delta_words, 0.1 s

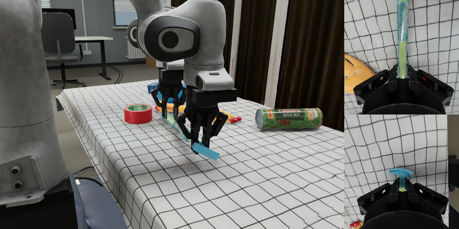R 70 283 607, 0 100 0, -96 0 -28, 15. L -5 283 868, 0 100 1, -96 0 -28, 25. Camera 337, 0 32 95, 100 -1 0

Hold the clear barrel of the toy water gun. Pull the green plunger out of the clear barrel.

R up 37 away 8 ccw 1 close 15 L left 7 up 38 away 15 ccw 1 close 25
